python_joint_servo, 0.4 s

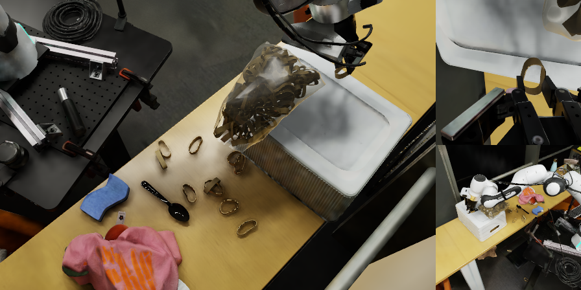R joints 9 55 19 -63 -26 139 -44, 813 313 207, 39 10 -91, -90 23 -36, 27. Camera 821 -320 900, -21 40 -89, 87 49 1
arm.servo_j([0.164, 0.952, 0.340, -1.104, -0.457, 2.423, -0.764])
arm.gripper.move(0.027)

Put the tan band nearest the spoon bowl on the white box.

arm.servo_j([0.175, 1.036, 0.357, -0.982, -0.440, 2.376, -0.814])
arm.gripper.move(0.000)
